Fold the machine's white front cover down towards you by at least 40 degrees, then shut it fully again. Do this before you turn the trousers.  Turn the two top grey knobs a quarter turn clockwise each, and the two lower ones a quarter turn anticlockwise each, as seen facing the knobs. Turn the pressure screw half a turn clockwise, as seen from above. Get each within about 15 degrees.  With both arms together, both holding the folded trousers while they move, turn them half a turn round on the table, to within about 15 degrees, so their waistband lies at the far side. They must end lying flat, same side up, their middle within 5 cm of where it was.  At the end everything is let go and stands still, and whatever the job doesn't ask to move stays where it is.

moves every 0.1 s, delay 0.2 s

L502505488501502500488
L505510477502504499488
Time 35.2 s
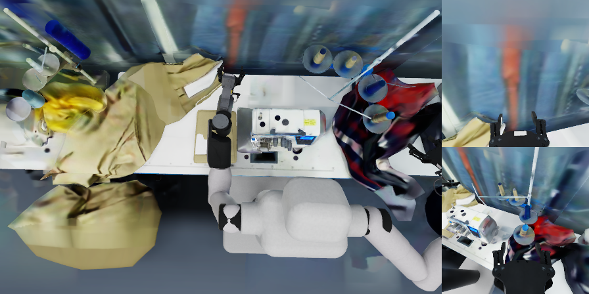C581 R670749291471558576594501534071e670758180 L511777373516525596598501483071e497806240

L505515468502505499480
L505516465502506499487
L505517464502506500492
L502513476501503500500
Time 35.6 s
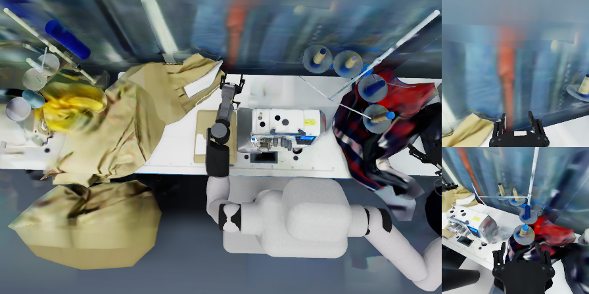C581 R670749291471558576594501534071e670758180 L514781362524520595597500475050e495807229

L503512476501504500487
L506511471503505499487
L505516465502505499492
L503513476500504500500e493491470
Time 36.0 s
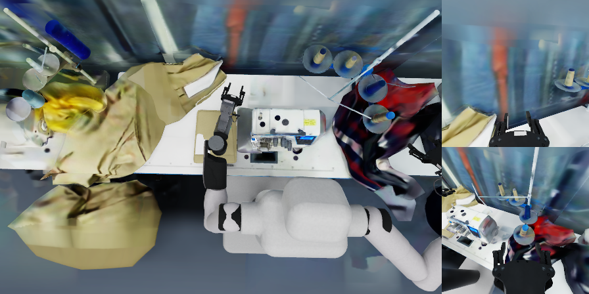C581 R670749291471558576594501534071e670758180 L516785351530516594595501469038e492805215

L503512476500504500488e492489471
L506511470502505500488
L507516464501506500491
L504512476500503500500
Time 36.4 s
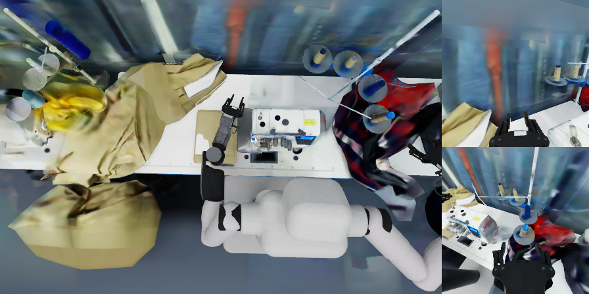C581 R670749291471558576594501534071e670758180 L518789340537513592593501463027e490801202

L503511476500503500487
L506510470502505499488
L507515465501506499492
L504512477500503500500
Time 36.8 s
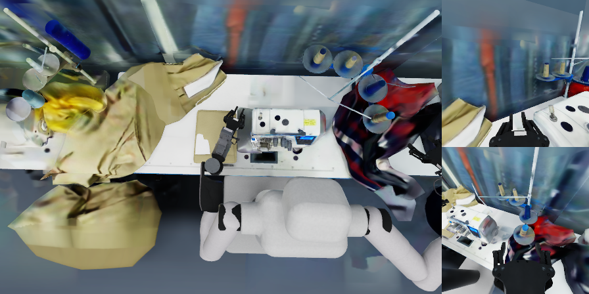C581 R670749291471558576594501534071e670758180 L520792329543510590590502457014e490795190

L505511476500503500488
L508509470501505500488
L509514464500505500495
L505509477499503500500
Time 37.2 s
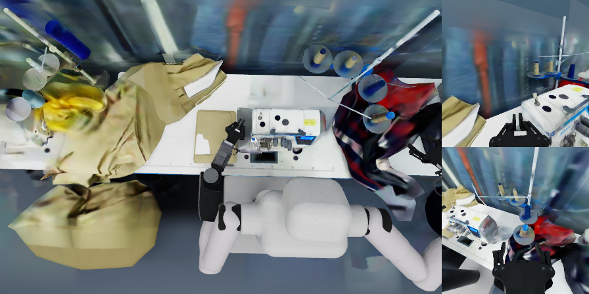C581 R670749291471558576594501534071e670758180 L523796319549509587587502451000e490788180

L508510477499503500500
L512508472500505500500
L515513466499506500500
L509509478499503500500
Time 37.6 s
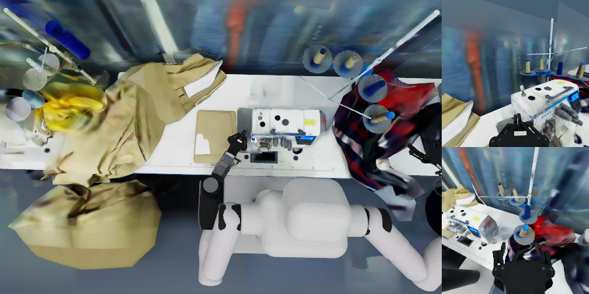C581 R670749291471558576594501534071e670758180 L527799308553508584584503446000e490780173

L512511479497503501500
L519512475497504501500
L523513471497505501500
L515508481498504500500
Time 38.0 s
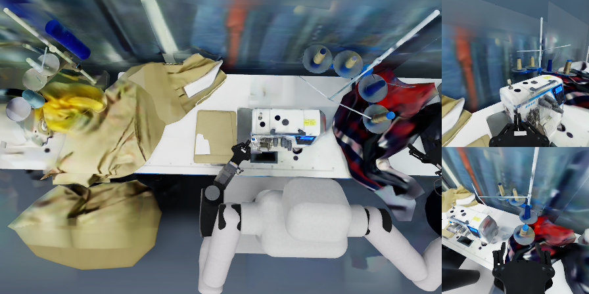C581 R670749291471558576594501534071e670758180 L532803299558511581581503442000e491774168

L517511487497504501500
L524518488495504503500
L529522486494505504500
L518514490496503502500
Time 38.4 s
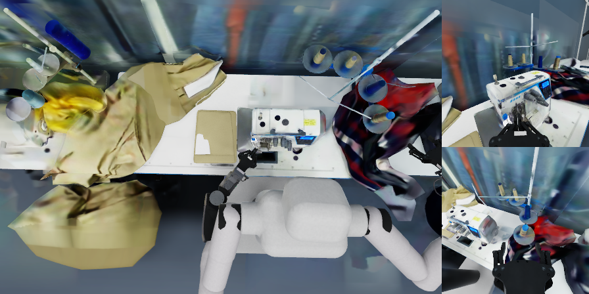C581 R670749291471558576594501534071e670758180 L540808292562516577577503437000e492770166

L518515498495502503500
L523521502492503505500
L526518504493504504500
L517508504497502503500
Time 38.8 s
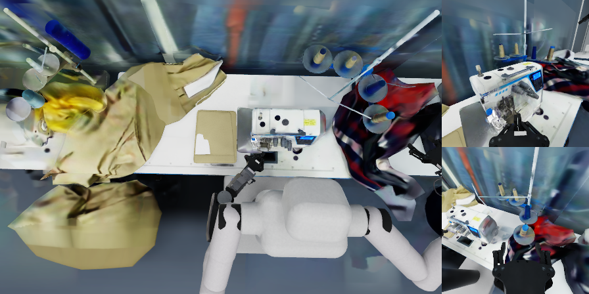C581 R670749291471558576594501534071e670758180 L549817290565527572574502433000e493772167

L514507504497501503500
L514509504495502503500e497512509
L514506506496502503500e495513511
L512504505498502503500
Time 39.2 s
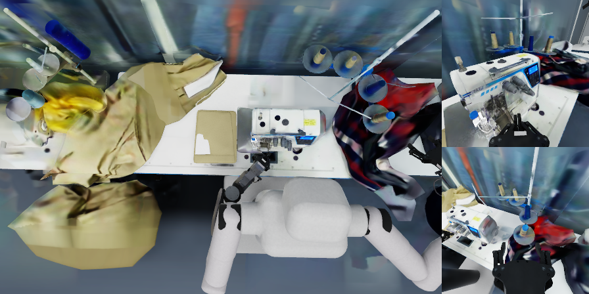C581 R670749291471558576594501534071e670758180 L555822291565535568572500431000e494777170

L510502503498501502500
L508502503
L507501503498501501500
L507503503497501502500
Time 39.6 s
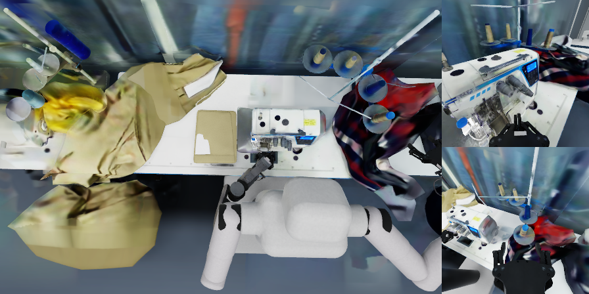C581 R670749291471558576594501534071e670758180 L559823292565539565571501429000e493781173

L507502503
L507501503499501501500
L504502502e496505505
L502500501e495502503
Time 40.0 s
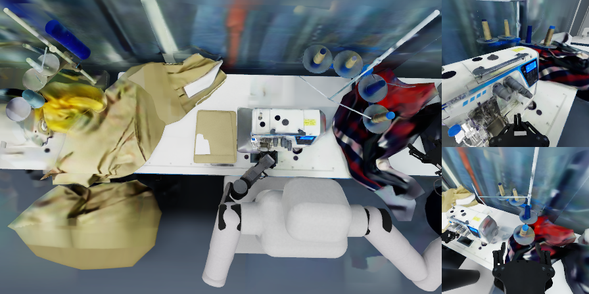C581 R670749291471558576594501534071e670758180 L561825293564543563570500429000e494783174

hold
hold
hold
hold
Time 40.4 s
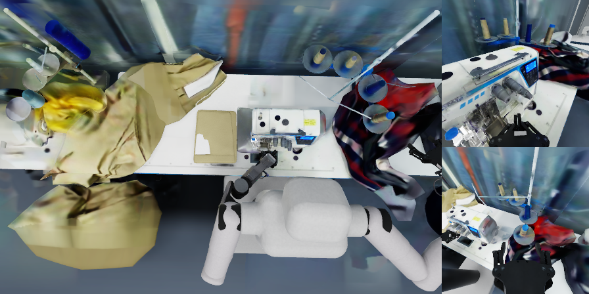C581 R670749291471558576594501534071e670758180 L561825293565544563570500428000e493785176

L503500506
L505501513
L506502518
L506504519
L505505515
L503505511e497510513
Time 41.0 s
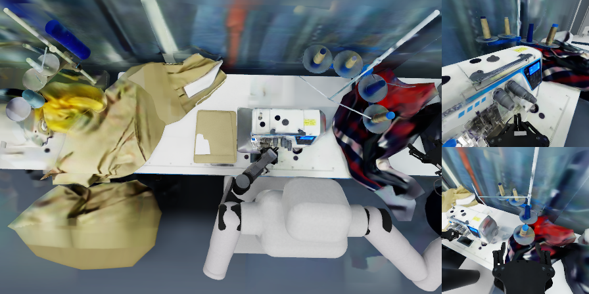C581 R670749291471558576594501534071e670758180 L563826299565544563570500428000e494789180

L502505506e494506509
L501506503
L501506500
L500506500
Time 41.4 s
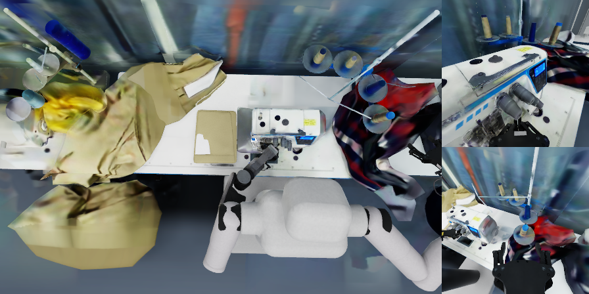C581 R670749291471558576594501534071e670758180 L564827302565543563570500428000e494792184

L499506499
L499507498
L499507496
L499506495
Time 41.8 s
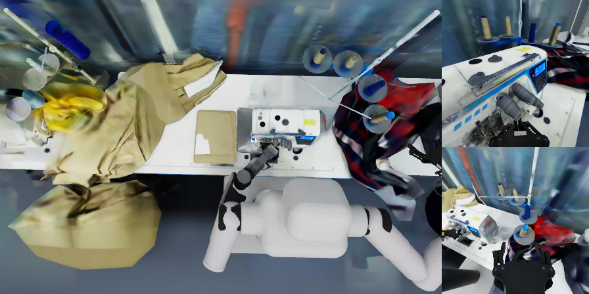C581 R670749291471558576594501534071e670758180 L565827302565542563570500428000e494792184

L499506491
L499506488
L499507486e492491492
L499507485e492490491
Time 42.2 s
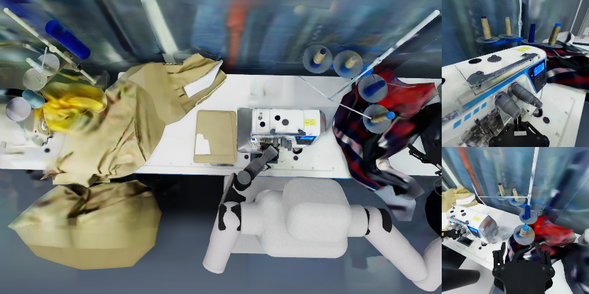C581 R670749291471558576594501534071e670758180 L565827301565542564570500428000e493791183

L499508483
L499509483
L498510483
L498510483
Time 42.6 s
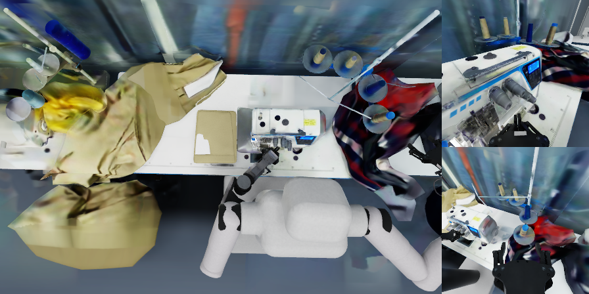C581 R670749291471558576594501534071e670758180 L565828296565542564570500428000e491787179

L498512484
L499513485
L499511490
L498511491
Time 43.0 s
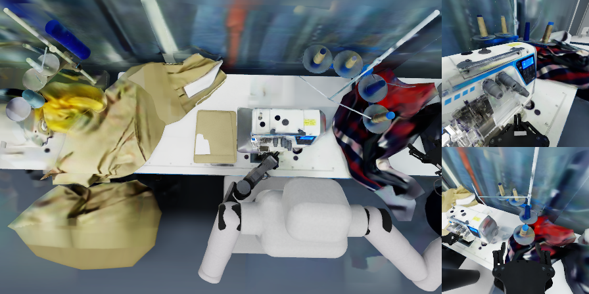C581 R670749291471558576594501534071e670758180 L564829291565542564570500428000e490784176

L498512491
L498512491
L498513492
L497513492
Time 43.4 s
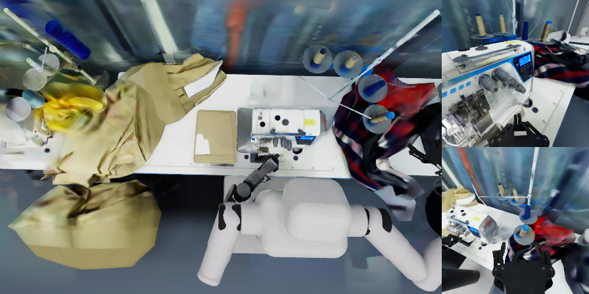C581 R670749291471558576594501534071e670758180 L565831289565542563570500428000e490782175

L497513493
L497513494
L497512495
L496511496
